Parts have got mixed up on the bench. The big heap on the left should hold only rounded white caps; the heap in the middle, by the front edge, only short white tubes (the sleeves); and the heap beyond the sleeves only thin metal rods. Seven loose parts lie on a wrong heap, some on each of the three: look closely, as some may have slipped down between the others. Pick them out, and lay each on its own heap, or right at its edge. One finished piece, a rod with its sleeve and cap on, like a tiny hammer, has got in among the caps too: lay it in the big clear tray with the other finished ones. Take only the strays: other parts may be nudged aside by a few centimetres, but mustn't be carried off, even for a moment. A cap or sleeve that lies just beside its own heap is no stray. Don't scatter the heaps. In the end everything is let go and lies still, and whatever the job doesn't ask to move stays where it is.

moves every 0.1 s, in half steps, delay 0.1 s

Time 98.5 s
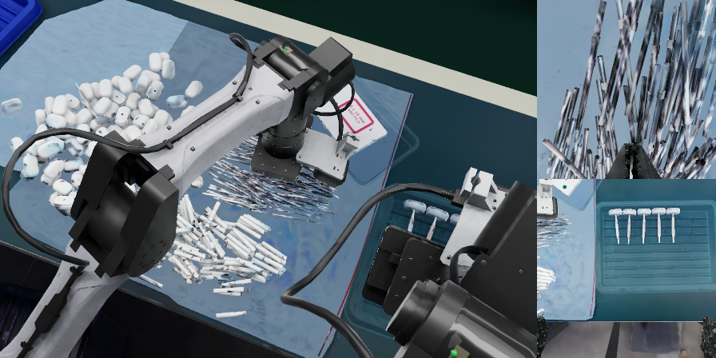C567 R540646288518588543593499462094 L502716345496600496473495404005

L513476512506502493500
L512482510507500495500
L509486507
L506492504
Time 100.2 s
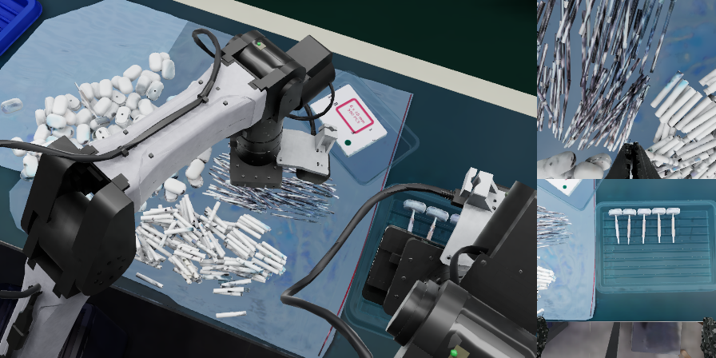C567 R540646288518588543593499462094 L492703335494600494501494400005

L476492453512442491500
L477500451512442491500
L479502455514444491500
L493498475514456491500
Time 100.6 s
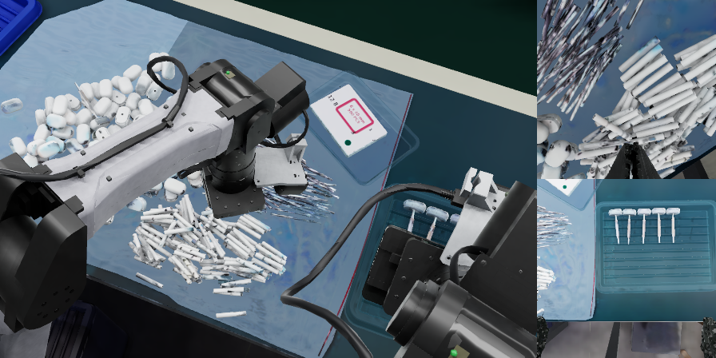C567 R540646288518588543593499462094 L483703324494600493532496405005

L501510487514462491500
L506520493512464491500
L500528489510466492500
L505520492510472492500
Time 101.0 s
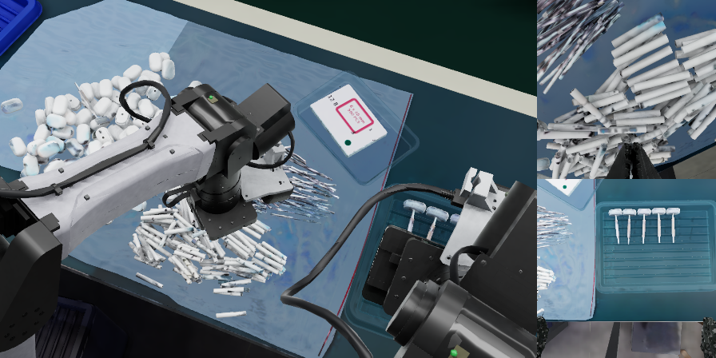C567 R540646288518588543593499462094 L480706320494600494548497413005

L513514500511482489500
L517510506511490489500
L516512509509496490500
L515512507510498492500
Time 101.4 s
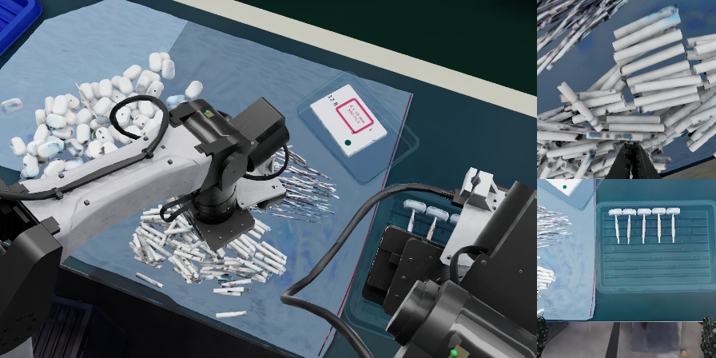C567 R540646288518588543593499462094 L480709319495600495555498416005

L513514506508500493500
L512516504508500493500
L512512504506500493500
L512508504506500493500
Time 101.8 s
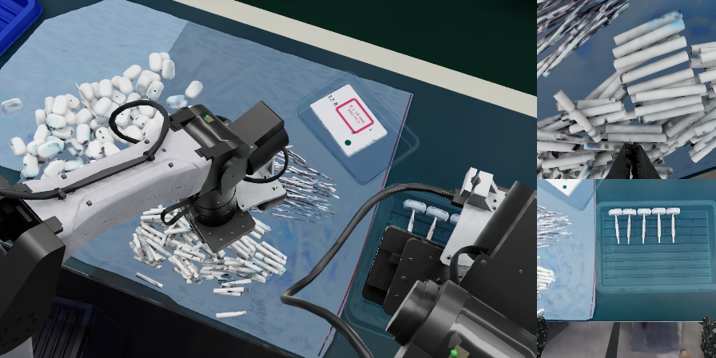C567 R540646288518588543593499462094 L480711320496600496555499416005

L513504506507500495500
L510504505507500495500
L510504503505500496500
L510504503505500496500
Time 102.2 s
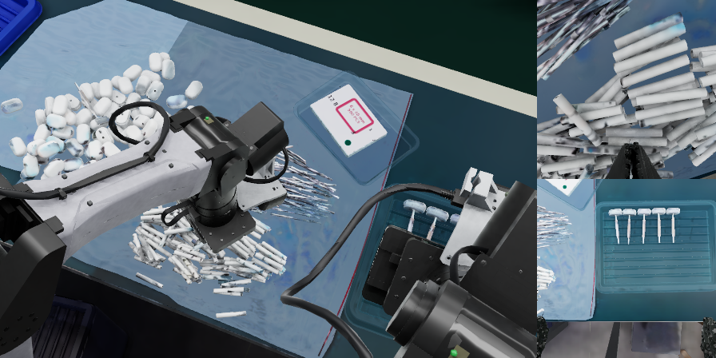C567 R540646288518588543593499462094 L480711320497600496555499417005

L509502501
L507500502
L505498502
L501496502
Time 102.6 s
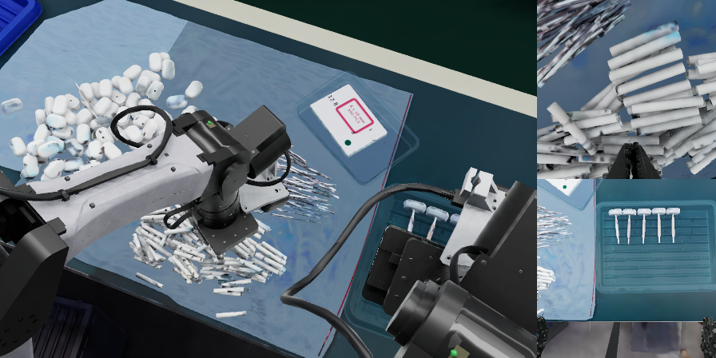C567 R540646288518588543593499462094 L482712320498600498555499416005

hold
hold
hold
hold
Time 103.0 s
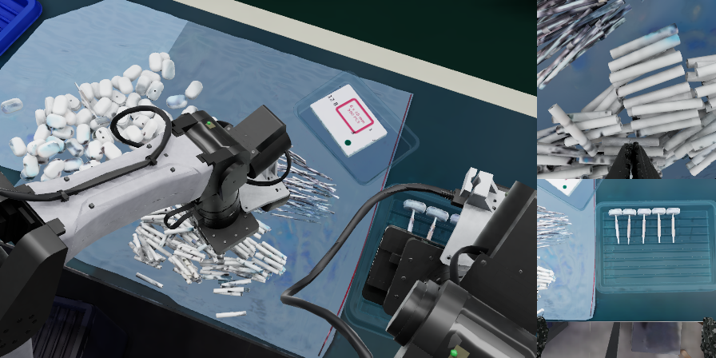C567 R540646288518588543593499462094 L482712320499600498555499417004

L498498501500500500514
L498500501500500500511
L498500501500500500505
hold
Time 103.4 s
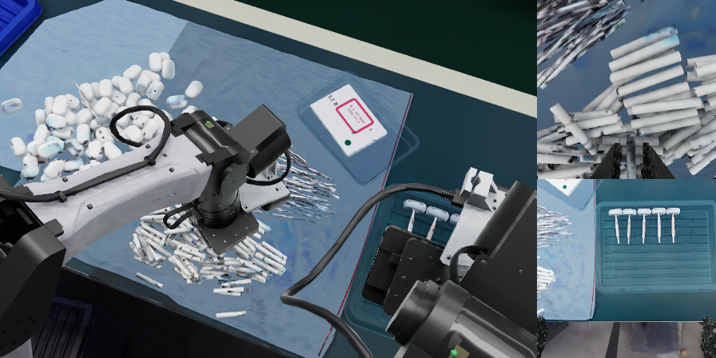C567 R540646288518588543593499462094 L482712320499600498555499417016

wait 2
L498478501
L498454501
L483440517500486500500
L468434533498470501500
L449448547499458503500
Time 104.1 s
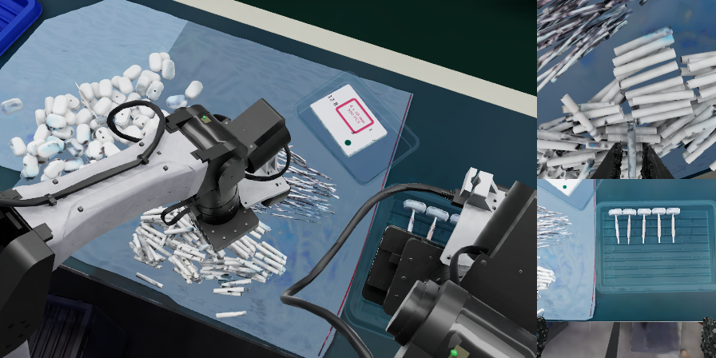C567 R540646288518588543593499462094 L482705322501600500558500418015

L434464552495448504500
L430478552495448504500
L432482553495448504500
L436488556494448502500
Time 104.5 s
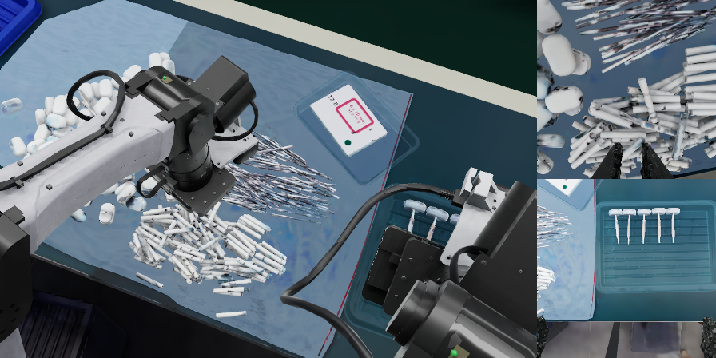C567 R540646288518588543593499462094 L473702330500600500575500434015

L438494557494448502500
L438502557493448503500
L439512555491448504500
L439516553489446504500
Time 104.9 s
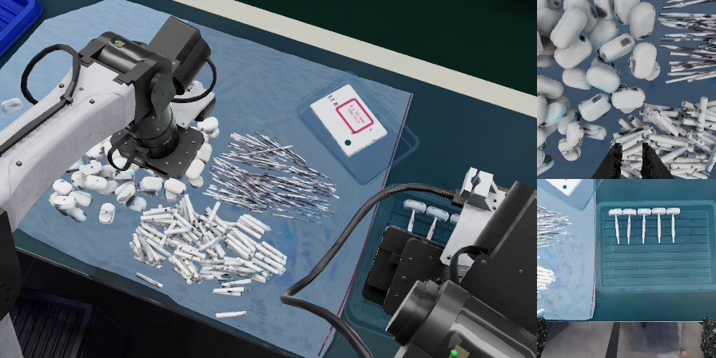C567 R540646288518588543593499462094 L462699342502600503591500459015

L437516554489446504500
L437514555489446504500
L437514555491446504500
L437516554488446502500
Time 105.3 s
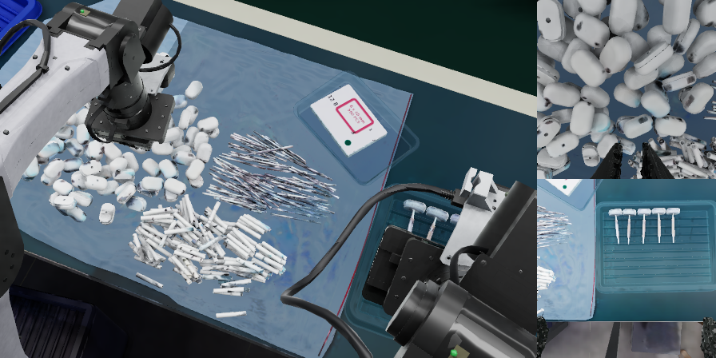C567 R540646288518588543593499462094 L454699351501600503598499482015

L436518552488446502500
L434518552488446502500
L435520550488446502500
L435520548487446500500
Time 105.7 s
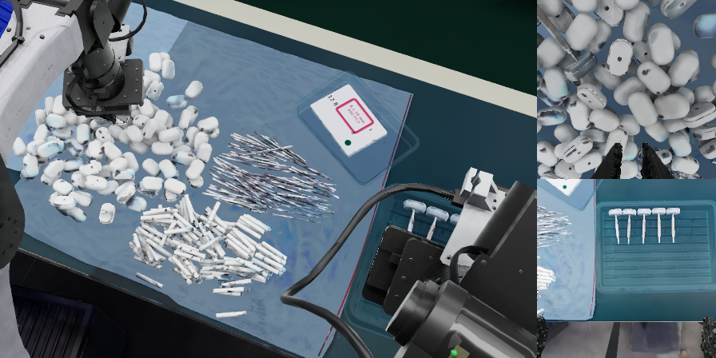C567 R540646288518588543593499462094 L443698363501600504599499512015

L438522545487448500500
L454522526485462501500
L460526519485466501500
L465528515485468501500
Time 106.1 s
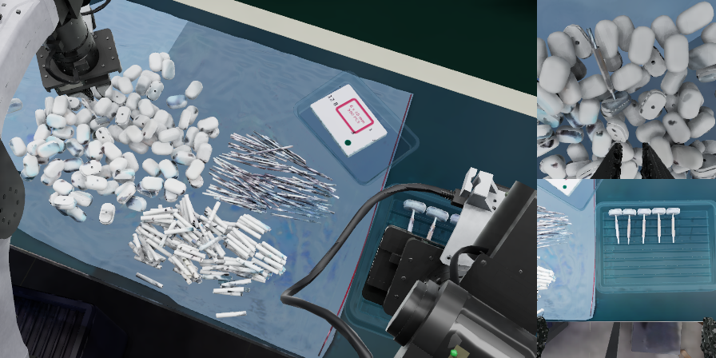C567 R540646288518588543593499462094 L435698370501600504595498531015

L465530520485470501500
L463530516485472501500
L469536507485478501500
L477540500485482501500
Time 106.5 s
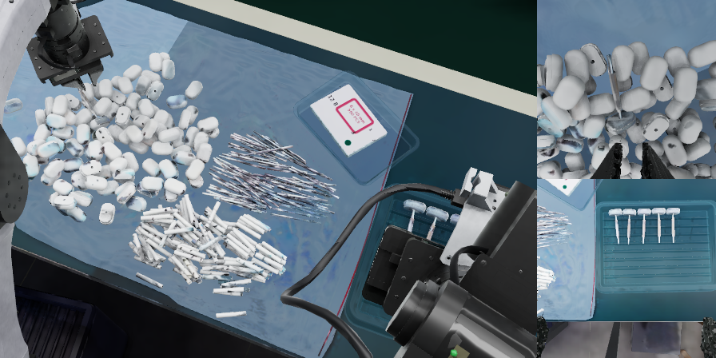C567 R540646288518588543593499462094 L431699375500600504590498544015

L482542498487486500500
L483542500487486500500
L482544503489488500500
L481546505489488500500
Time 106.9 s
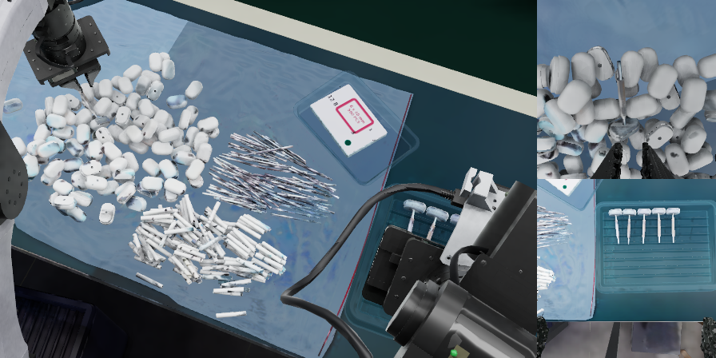C567 R540646288518588543593499462094 L430700375500600502587499548015

L483544506491490499500
L487540505491492499500
L489536506494494500500
L491534505494494500500
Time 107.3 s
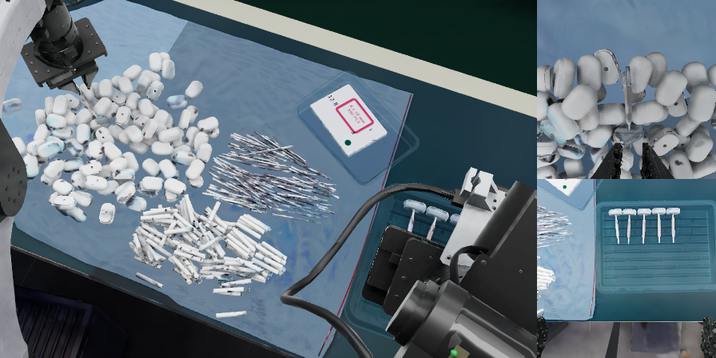C567 R540646288518588543593499462094 L429702375500600501586499551015

L491534505494494500500
L491534505494496500500
L491530505494496500500
L494516507
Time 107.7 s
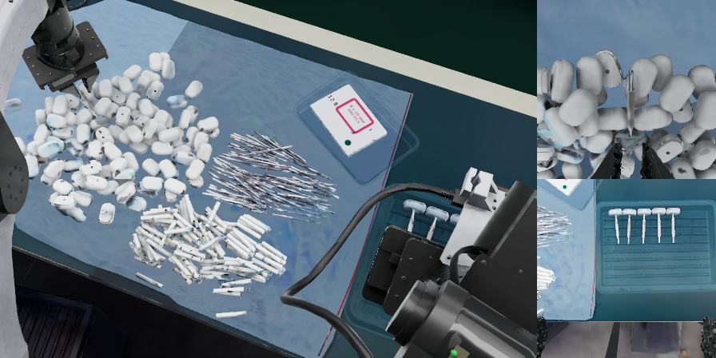C567 R540646288518588543593499462094 L428705375500600498585501552015

L498500507
L502490506
L503492501
L502496499
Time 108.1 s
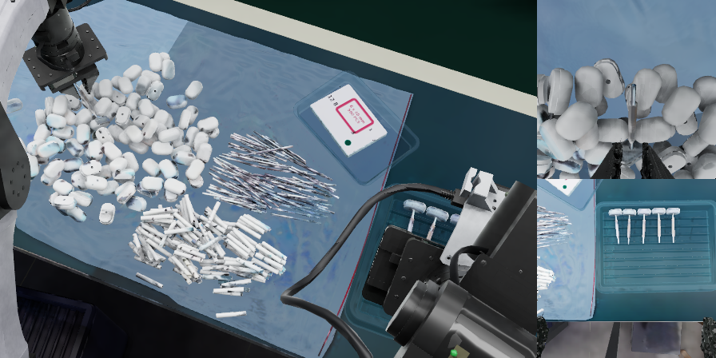C567 R540646288518588543593499462094 L427706376500600498584501553015

L501498497
L501498497
L501498497
L500498496
L500498496
L500498496
L500498496
L500498496
L500498496
L502504495
L504512494
L504518494499502498500
L507524495
L507522502
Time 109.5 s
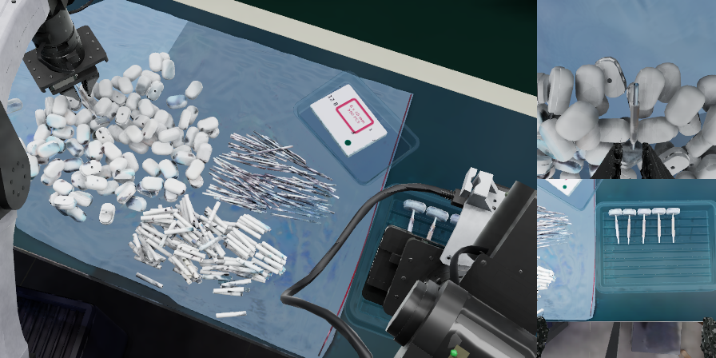C567 R540646288518588543593499462094 L427709374500600496584503553015

L505518507
L505516509506502500500
L505516509506502500500
L505512509506502500500
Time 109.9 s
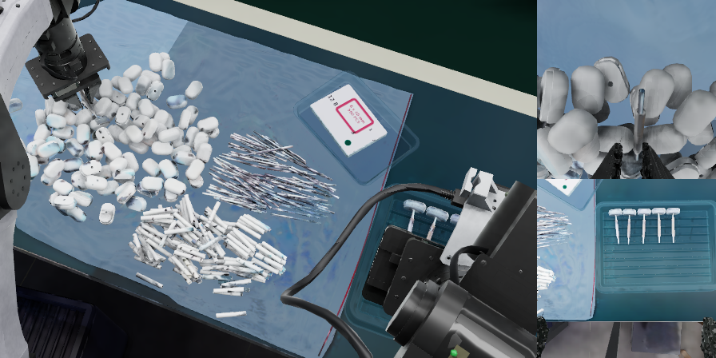C567 R540646288518588543593499462094 L427711374500600495585503553015

L505514509506502498500
L505512507
L505514507
L506510504
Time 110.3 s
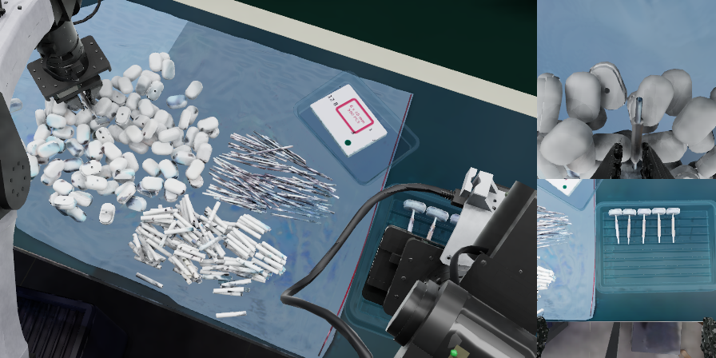C567 R540646288518588543593499462094 L427713374500600496585502553015

L507506506
L504504505
L506504504
L506504504504502499495
L504504505504502499495
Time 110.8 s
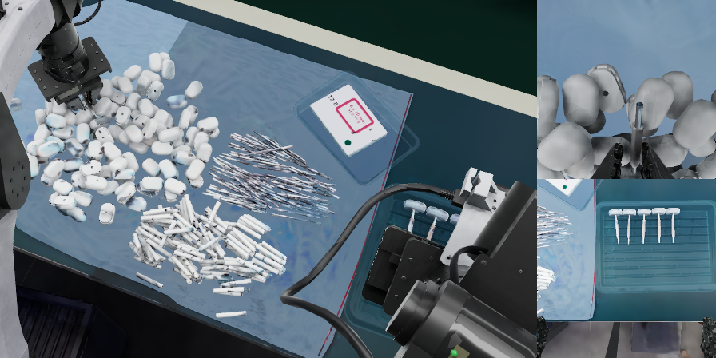C567 R540646288518588543593499462094 L427713375500600496585502553014

L505504502504502499493
L504504500502502499495
L503504497500502500495
hold
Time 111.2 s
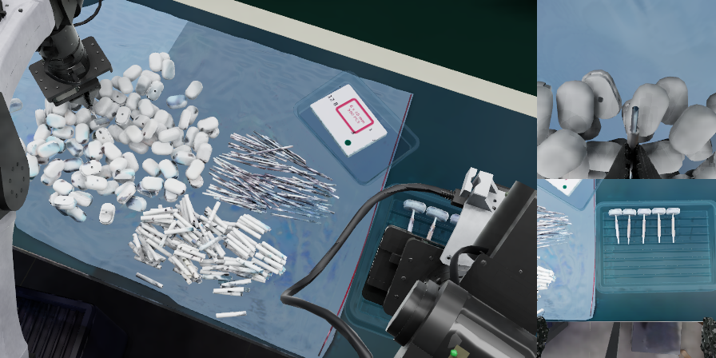C567 R540646288518588543593499462094 L428714376500600499585501553004

hold
L499498496
L499488496498502501505
L499478496
L500464496
L500450496
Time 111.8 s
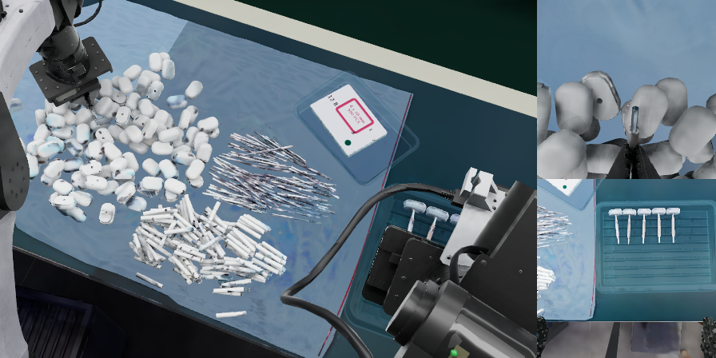C567 R540646288518588543593499462094 L428714375500600498585501553004

L499454498
L500464500
L500476496
L499478498
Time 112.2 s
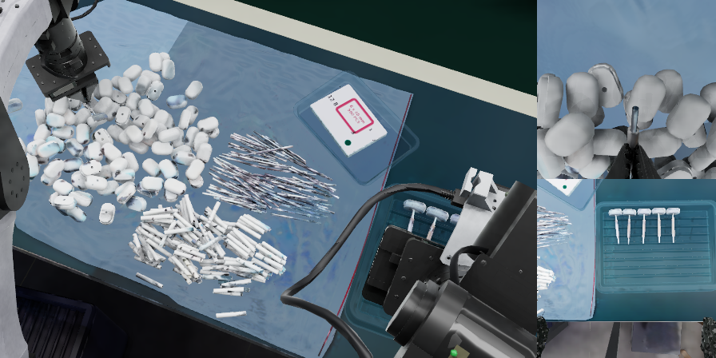C567 R540646288518588543593499462094 L428711375500600498585501553004

L501478502
L501478504
L501482504
L500492500
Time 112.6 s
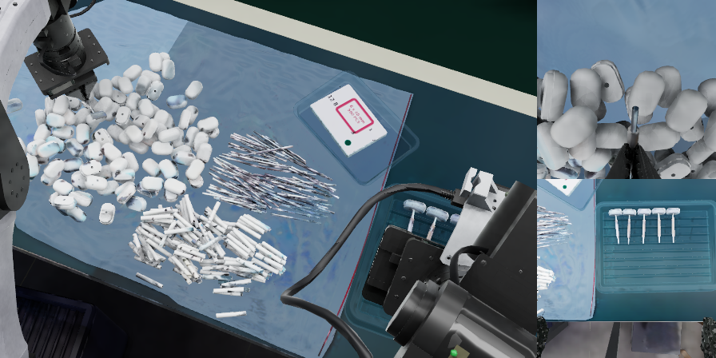C567 R540646288518588543593499462094 L428708376500600498585501553004

hold
hold
hold
hold
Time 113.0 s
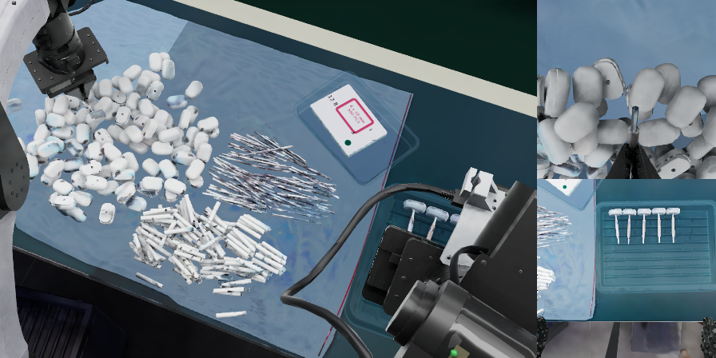C567 R540646288518588543593499462094 L427708375500600498585501553004

hold
R517500483500510500500 L504474500
R532500467500518500500 L507448497
R543500456500526500500 L532446482502510499500
R543500450500526500500 L556460462499518498500
R537500450500526500500 L573474443497526499500
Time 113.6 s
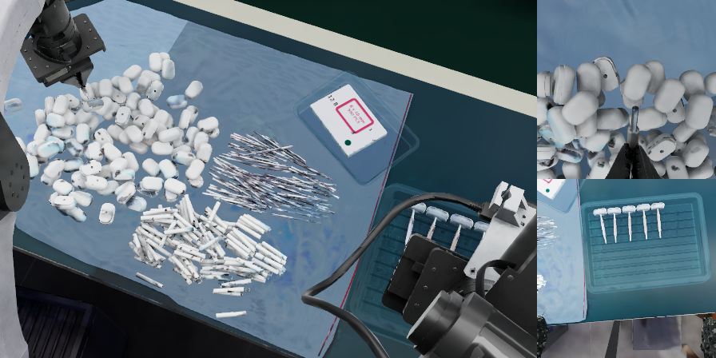C567 R546646284522588541589499453094 L429701376500600501586500551004

R536500448500526500500 L581482442499528498500
R534502449500524500500 L578488447503528497500
R536502448498524501500 L576494457507526495500
R521502464498516501500 L552500478507518497500
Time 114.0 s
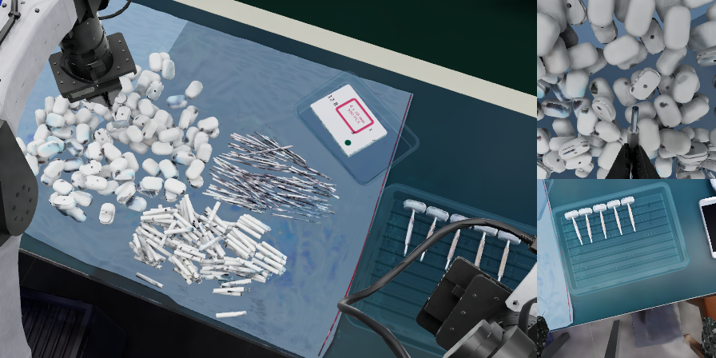C567 R554645276529588537580499441094 L442698365500600497593501537004

R522502466498516501500 L556500483511518496500
R526502462501518502500 L563502481511520494500
R537502452501524502500 L575502468511524494500
R525502465501518502500 L561498481511518494500
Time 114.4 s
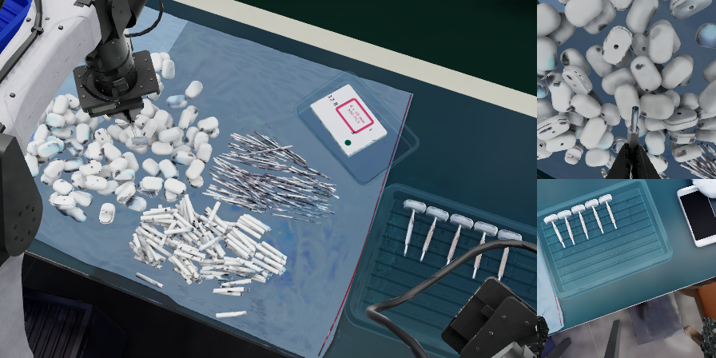C567 R559645270533588534573499432094 L450698359500600498596500527004

R519502478501512502500 L561500481511518494500
R518502480501510502500 L563502479511520494500
R523502476501514502500 L574504468511524494500
R520502484500510500500 L560502478511518494500
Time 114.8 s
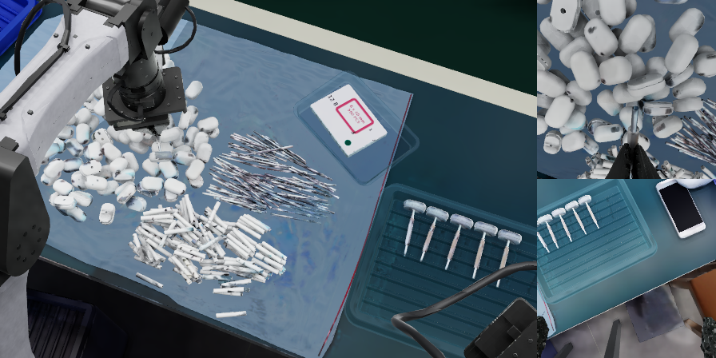C567 R562645265536588531567499426094 L460698353501600499599499516004

R513502495 L563498479511518494500
R509500501 L564500478510520492500
R507500502 L574502468510522492500
R507500502 L559502476508518493500
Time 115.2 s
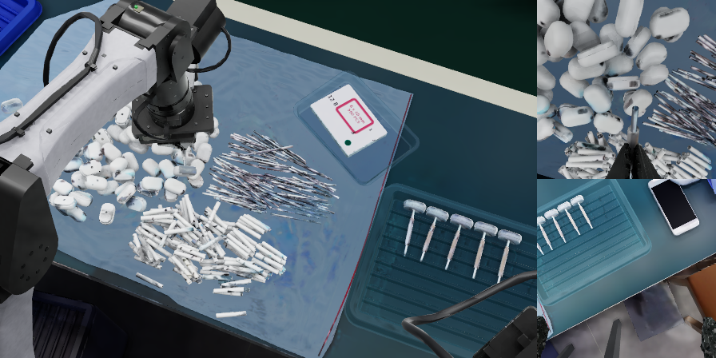C567 R563646264536588530565499424094 L470698348502600501600498505004

R507500502 L563502474508518493500
R507500502 L565500474510520492500
R506498500 L575502466510524492500
R504498500 L559500474508518493500
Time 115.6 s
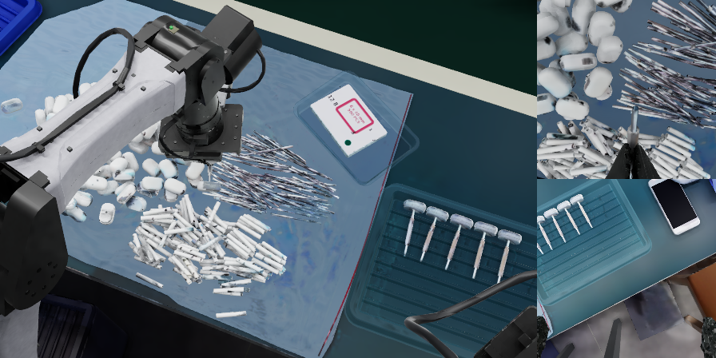C567 R564646264536589529565499424094 L480698342504600502600496493004

R504496500 L561500475508518493500
R504496500 L563500474508518493500
R504496500 L576500469510522492500
R503496501 L564500478510518492500
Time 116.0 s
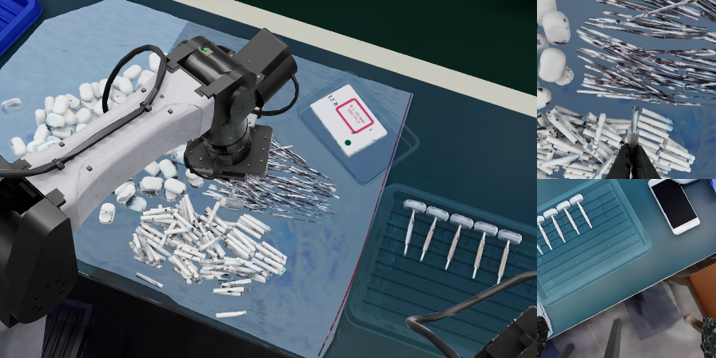C567 R564646264536589529565499424094 L488698335505600502598496482004

R502496499 L570500480510520492500
L573500483510520492500
L585502477509522490500
L570510482508518493500
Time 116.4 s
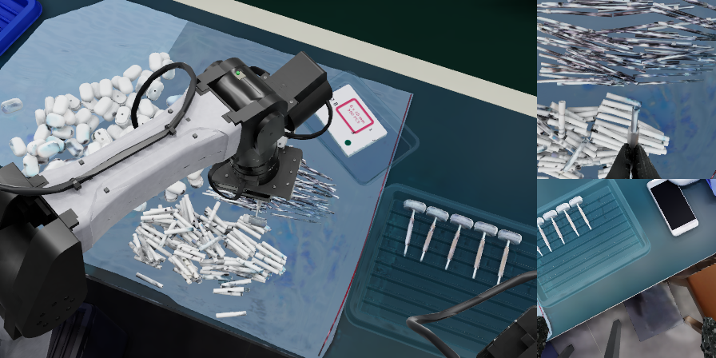C567 R564646264536588530565499424094 L499695328508600504595493469004

L570522480505518496500
L573526479506520498500
L586524474505524496500
L567522479506518498500
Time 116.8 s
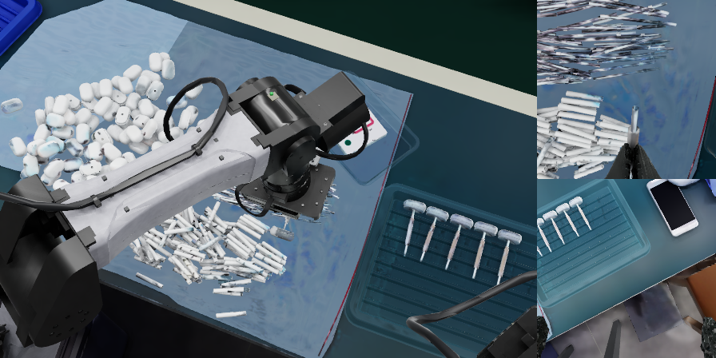C567 R564646264536588530565499424094 L508695324510599505591492460004

L566522477506518498500
L569522479506520498500
L584524473506524498500
L562526477504518500500
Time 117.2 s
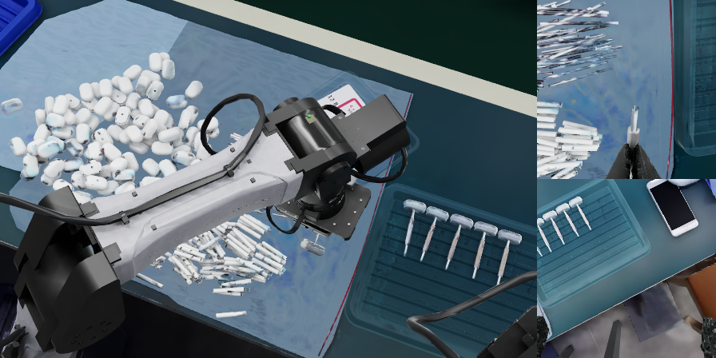C567 R564646264536588530565499424094 L521694318515599506585490448004

L557528470503518503500
L556528468502520506500
L573526466503524503500
L553530471504518505500
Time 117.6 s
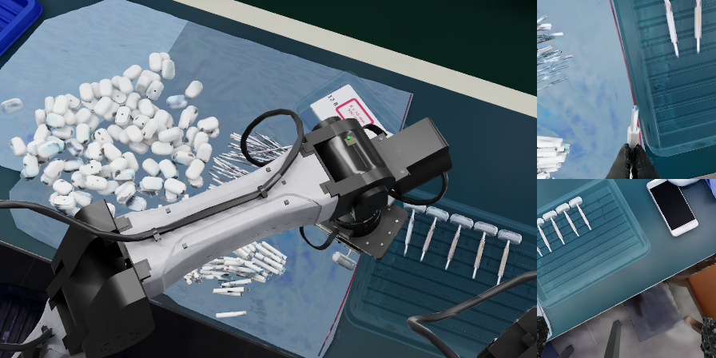C567 R564646264536588530565499424094 L530694313517598506580490440004

L549538465503520507500
L551540466503520507500
L568542466504524505500
L547542472505518507500
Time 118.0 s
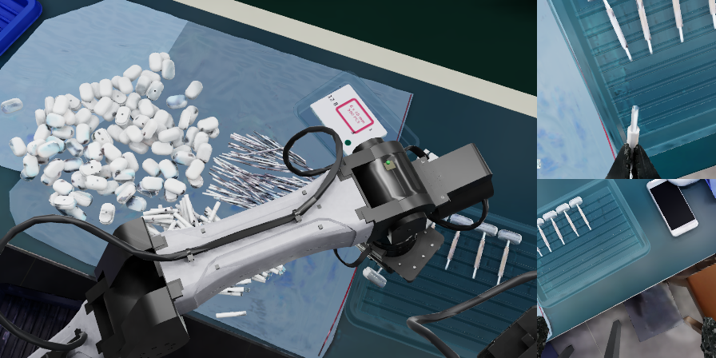C567 R564646264536588530565499424094 L540694307520598506572489432004

L528560477503516507500
L512572487502514510500
L517580494503512507500
L524578495503512503500
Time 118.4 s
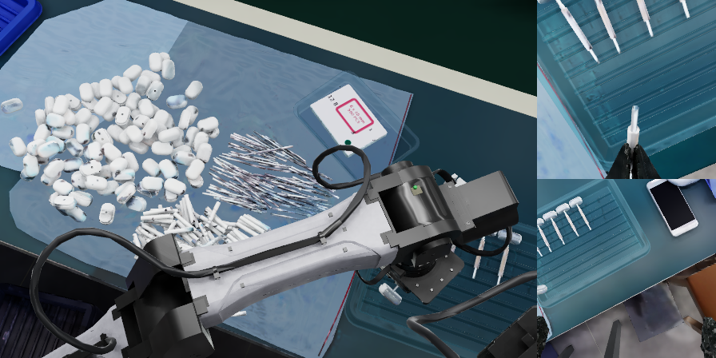C567 R564646264536588530565499424094 L544698302518598504566491425004

L530578495504512500500
L527566498504508500500
L526560501504506499500
L521560505
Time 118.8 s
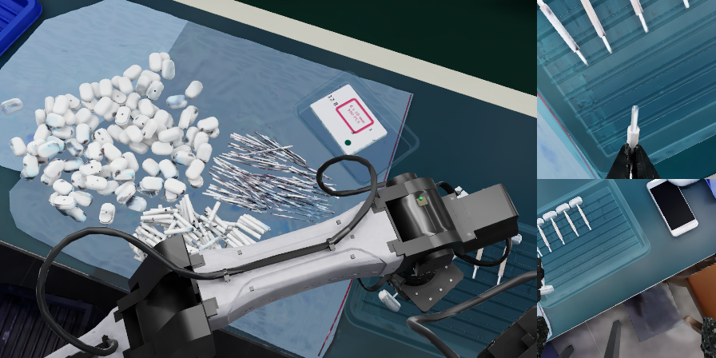C567 R564646264536588530565499424094 L545702301517598504562492422004

L517564504
L517562504
L517558504
L517554504
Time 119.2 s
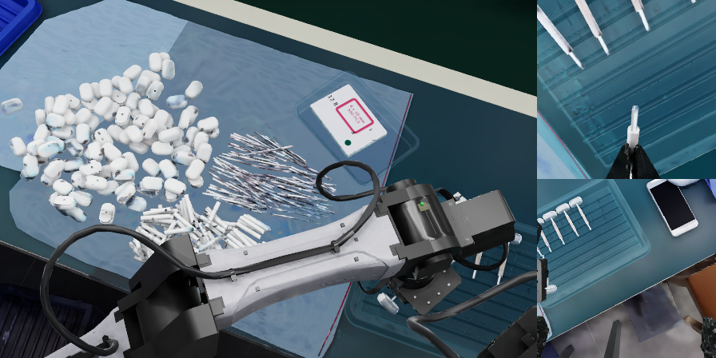C567 R564646264536588530565499424094 L545707301517599503562492422004

L517548504
L517538506
L519530506
L517530504
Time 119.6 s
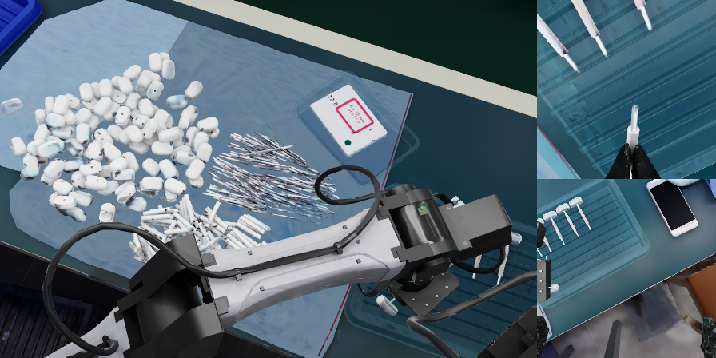C567 R564646264536588530565499424094 L545709301516599503562492422004

L514530503
L514530503
L510530505
L508526504
